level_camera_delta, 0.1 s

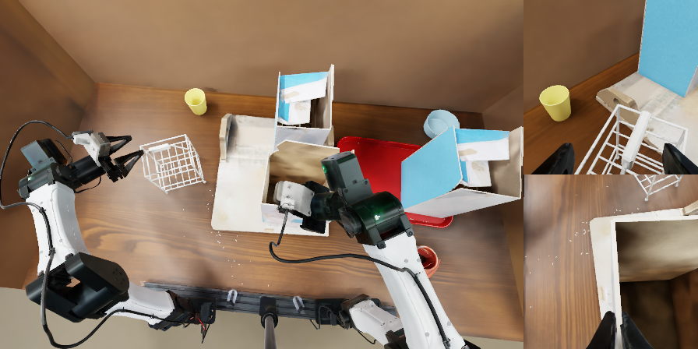R 62 614 121, -61 78 12, 19 -1 98, 5. L -345 632 290, 72 26 65, 67 0 -74, 54. Camera 924, 0 95 32, 100 0 0

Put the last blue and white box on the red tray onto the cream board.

R496503499499498501495 L500500500500500500501
